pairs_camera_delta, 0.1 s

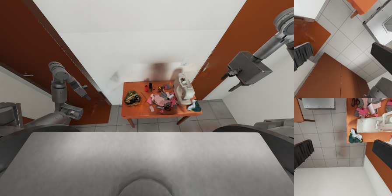R 524 -93 538, 0 54 84, 0 -84 54, 96. L -543 -24 739, -1 54 84, 71 60 -38, 96. Base. Camera 1038, 0 -53 -85

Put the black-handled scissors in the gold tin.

base forward=+2 left=-3 turn_left=-0.2
